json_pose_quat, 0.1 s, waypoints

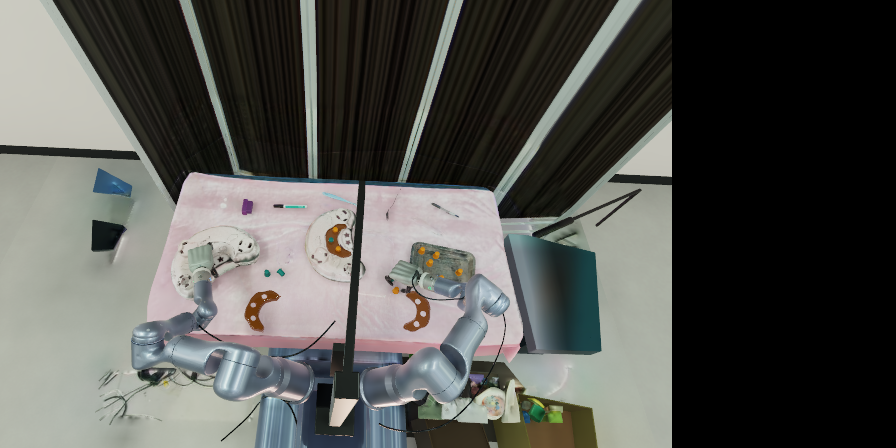R 385 -219 42, -32 20 -93, 53 85 0, 33, tips -21 93 121, -36 123 139, -40 79 98, -50 82 79, -68 78 74. L 422 461 105, 23 -15 -96, 93 34 17, 96, tips -8 65 137, 4 153 140, 15 78 86, 28 81 72, 46 79 68. Camera -146 24 1382, 51 0 -86, 4 -100 3
{"right": {"position": [0.385, -0.219, 0.042], "rotation": [0.186, -0.268, -0.944, -0.053], "gripper": 0.033, "thumb": [-0.021, 0.093, 0.121], "index": [-0.036, 0.123, 0.139], "middle": [-0.040, 0.079, 0.098], "ring": [-0.050, 0.082, 0.079], "little": [-0.068, 0.078, 0.074]}, "left": {"position": [0.422, 0.461, 0.105], "rotation": [0.140, 0.576, 0.806, 0.005], "gripper": 0.096, "thumb": [-0.008, 0.065, 0.137], "index": [0.004, 0.153, 0.140], "middle": [0.015, 0.078, 0.086], "ring": [0.028, 0.081, 0.072], "little": [0.046, 0.079, 0.068]}}

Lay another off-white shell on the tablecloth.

{"right": {"rotation": [0.186, -0.268, -0.944, -0.052], "gripper": 0.038, "thumb": [-0.021, 0.093, 0.120]}, "left": {"position": [0.421, 0.461, 0.097], "rotation": [0.136, 0.573, 0.808, 0.002], "gripper": 0.075, "thumb": [-0.008, 0.073, 0.133], "index": [0.005, 0.144, 0.142]}}
